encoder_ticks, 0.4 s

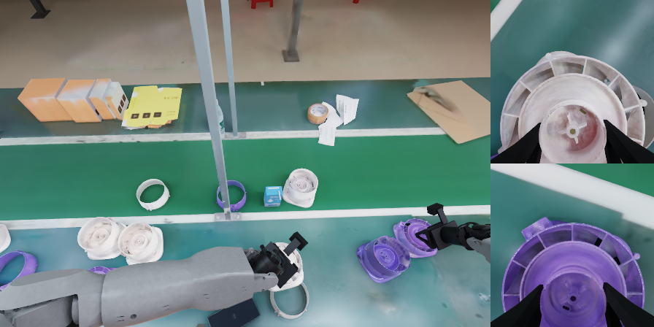R joints -17 -66 60 65 -58 -16 19, 466 -587 67, 40 15 -90, 35 -94 0, 49. L joints 31 37 -85 -109 70 45 -38, 341 -47 160, 26 -32 -91, -77 -64 0, 50. Torso joints -87. Base. Head 0 55. Camera 162 61 937, 58 1 -82, 0 -100 0
1850,1294,2728,2789,1392,1871,2263,49,2406,2465,1076,803,2845,2557,1612,50,-87,0,0,2048,2048,2675

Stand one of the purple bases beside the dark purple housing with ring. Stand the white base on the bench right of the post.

1850,1294,2728,2789,1392,1871,2263,41,2441,2390,1011,841,2870,2550,1586,39,-87,0,0,2048,2048,2675
